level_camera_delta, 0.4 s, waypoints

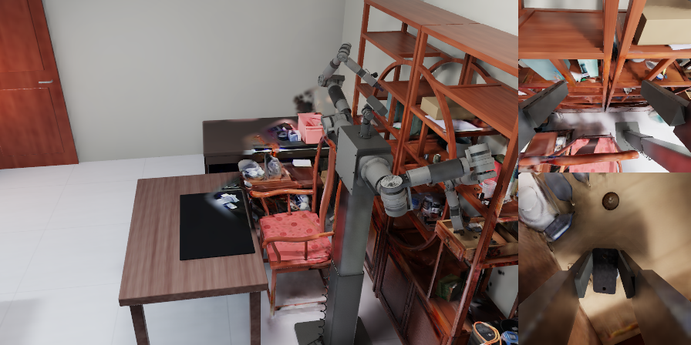R 1024 1388 1817, 40 91 -5, -31 9 -95, 24. L 702 877 2529, 78 62 8, 13 -3 -99, 80. Camera 1428, 0 50 87, 100 0 0

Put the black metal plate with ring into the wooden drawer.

R500482486500500500494 L500500500500500500500
